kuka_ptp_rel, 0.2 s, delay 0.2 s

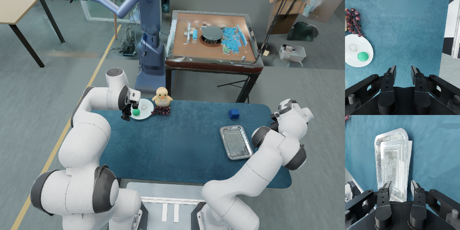R joints -41 52 -5 -74 28 87 -109, 492 -588 87, -11 68 -72, 14 -71 -69, 38. L joints -1 -19 1 -133 0 114 46, 446 251 337, -1 0 -100, -100 2 1, 30. Camera -128 0 1212, 56 0 -83, 3 -100 2

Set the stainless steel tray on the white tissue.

R: PTP_REL {A1 -0.09, A2 0.09, A3 0.11, A4 0.06, A5 -0.03, A6 0.05, A7 0.04}
R: GRIP(38.7)
L: GRIP(29.6)
